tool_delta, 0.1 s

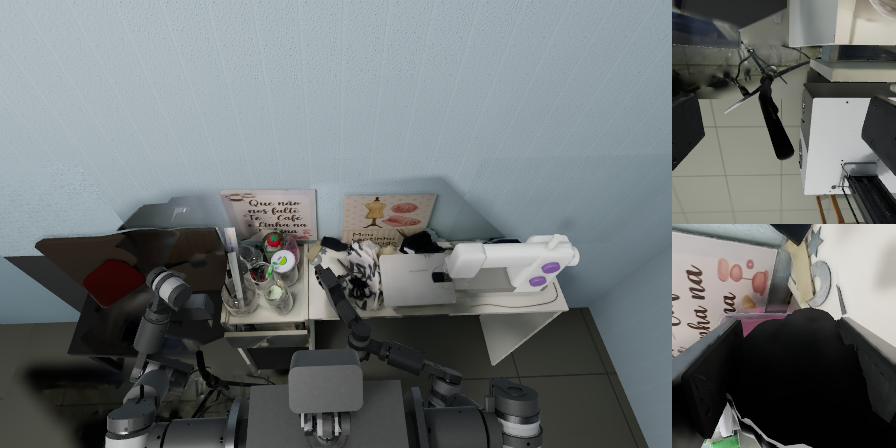R -40 1216 628, -41 40 82, 28 91 -30, 46. L -429 1194 442, 3 100 -2, 100 -2 4, 86. Camera 1293, 1 82 57, 100 -1 0

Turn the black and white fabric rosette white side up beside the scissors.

R509505503498499552497
